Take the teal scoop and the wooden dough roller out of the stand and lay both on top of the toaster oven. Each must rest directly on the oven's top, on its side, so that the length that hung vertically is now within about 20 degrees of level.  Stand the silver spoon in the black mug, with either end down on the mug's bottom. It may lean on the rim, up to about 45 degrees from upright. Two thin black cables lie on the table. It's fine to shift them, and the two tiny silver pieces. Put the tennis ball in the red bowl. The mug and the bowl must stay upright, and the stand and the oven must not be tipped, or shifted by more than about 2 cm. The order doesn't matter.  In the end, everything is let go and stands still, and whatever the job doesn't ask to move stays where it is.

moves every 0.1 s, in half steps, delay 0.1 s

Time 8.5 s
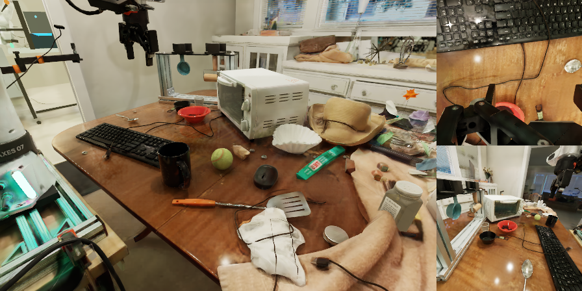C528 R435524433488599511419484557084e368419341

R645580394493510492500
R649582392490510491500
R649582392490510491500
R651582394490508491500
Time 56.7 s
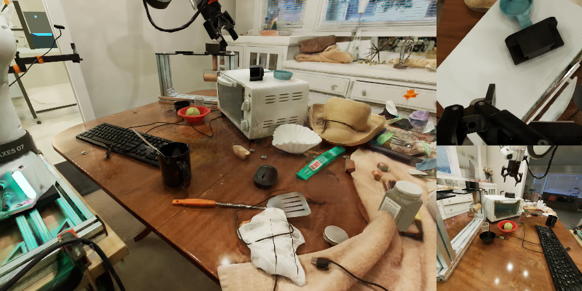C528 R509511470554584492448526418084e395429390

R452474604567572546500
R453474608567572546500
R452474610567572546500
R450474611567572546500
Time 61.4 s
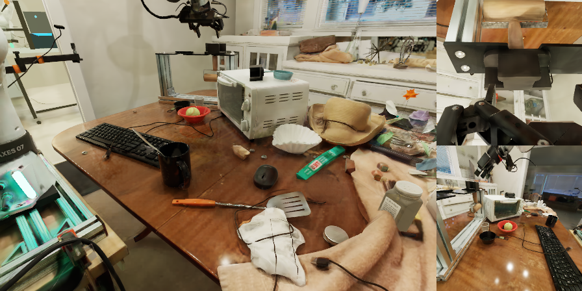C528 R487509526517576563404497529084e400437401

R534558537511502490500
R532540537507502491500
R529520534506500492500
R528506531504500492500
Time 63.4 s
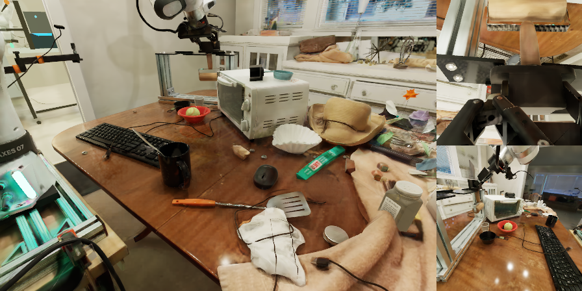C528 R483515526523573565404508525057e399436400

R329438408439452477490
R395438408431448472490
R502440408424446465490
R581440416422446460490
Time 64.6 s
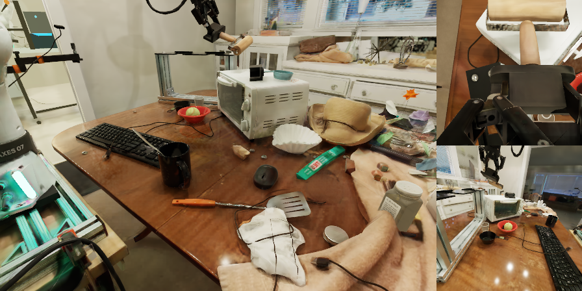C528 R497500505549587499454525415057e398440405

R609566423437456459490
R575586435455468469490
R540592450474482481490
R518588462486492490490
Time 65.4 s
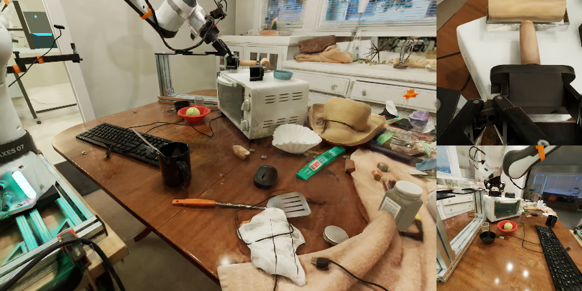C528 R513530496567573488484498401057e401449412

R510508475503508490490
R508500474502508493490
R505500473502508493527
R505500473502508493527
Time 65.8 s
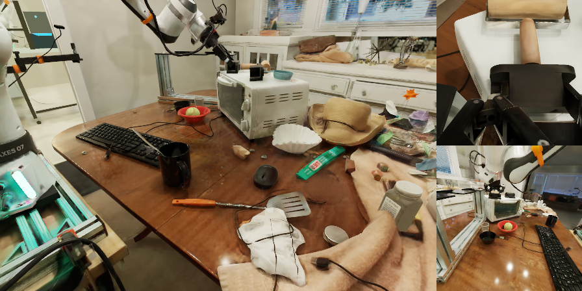C528 R514533497568572488484498401057e402450413

R505500473502508493527
R505498473502508493520
R503494478502506495511
R499490485
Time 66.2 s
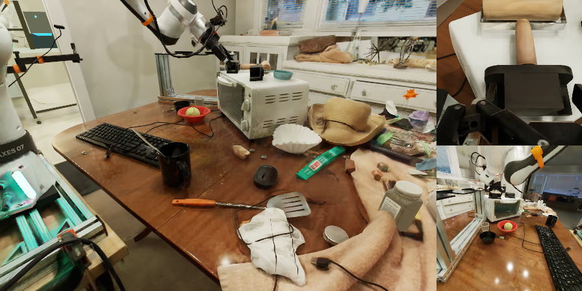C528 R515534495569571487482499402083e402450413

R497490491
R494490494
R494492496
R495494498
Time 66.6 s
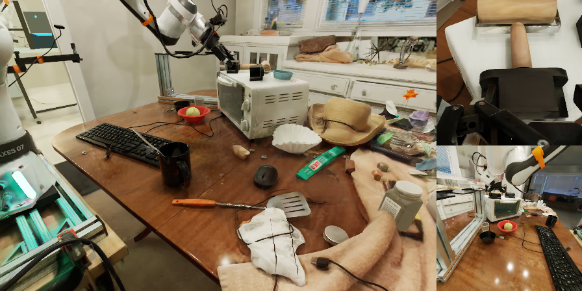C528 R515533494570570486481500402084e401449413

R497498497
hold
hold
hold
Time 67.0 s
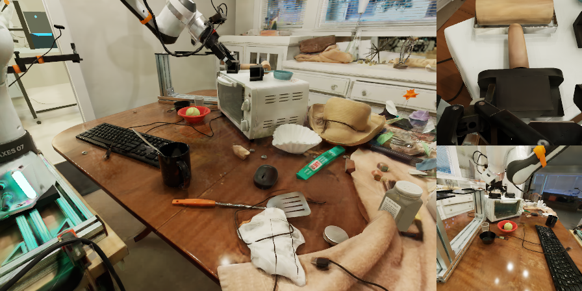C528 R514533493570571486481500402084e400448412

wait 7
R493488505
R487476505
R464438506
R444404505
R431374490
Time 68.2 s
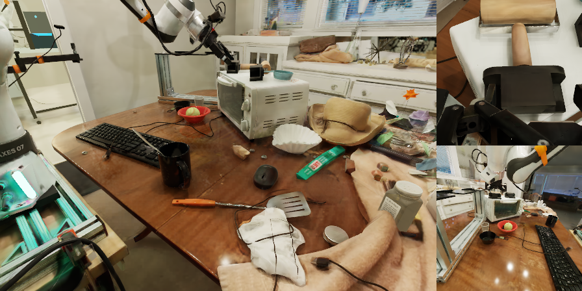C528 R512530495570570488482501402084e399446411

R424362476
R435386466495502504500
R449416463495502504500
R467456467493500505500
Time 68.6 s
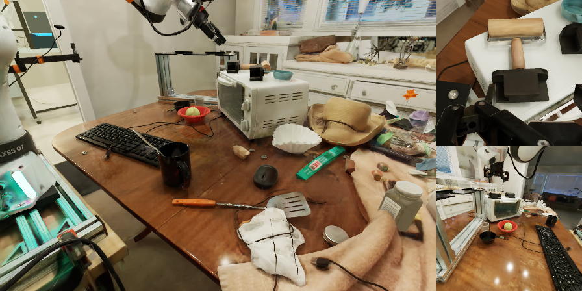C528 R504511495571570489481503402084e394439405

R482484474493500505500
R491500480492500503500
R494504483492500503500
R495500487492500503500
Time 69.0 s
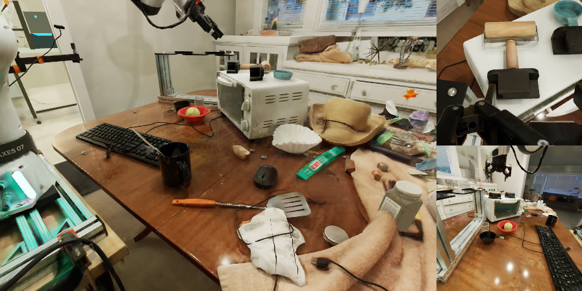C528 R501507493570570489481503402084e393435402

R494496489494500502500
R495494491
R495494493
R497496497
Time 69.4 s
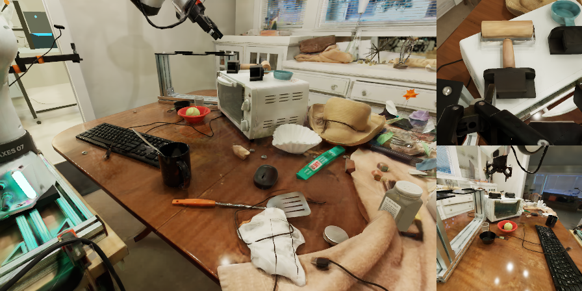C528 R501507492570571487481500402084e393435402

hold
hold
hold
hold
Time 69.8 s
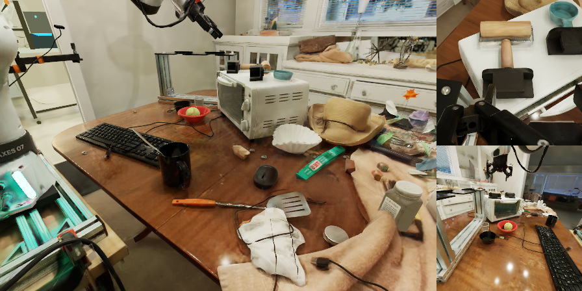C528 R501507492570571487481500402084e393435401

hold
hold
hold
hold
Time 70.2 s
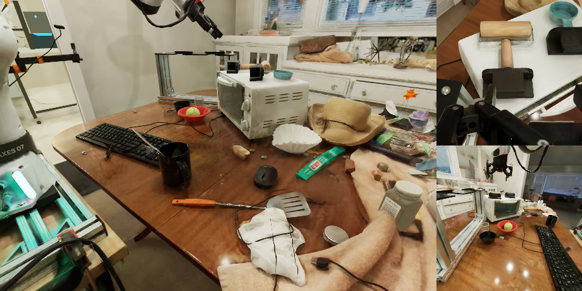C528 R501507492570571487481500402084e393435401

hold
hold
hold
hold
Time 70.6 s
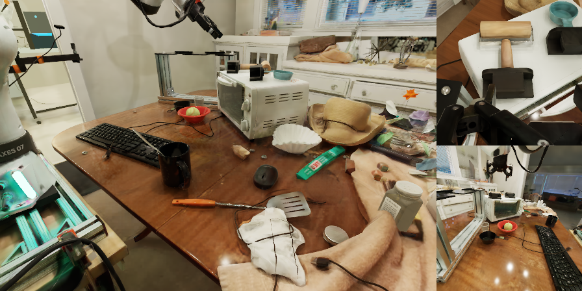C528 R501507492570571487481500402084e393435401

hold
hold
hold
hold
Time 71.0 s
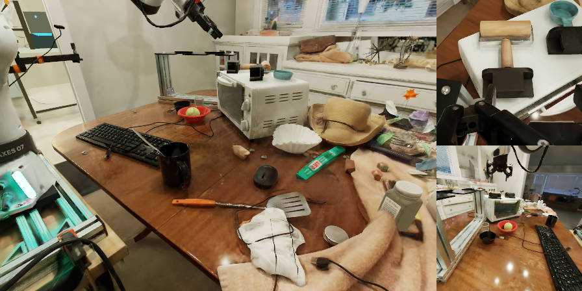C528 R501507492569571487481500402084e393435401

done
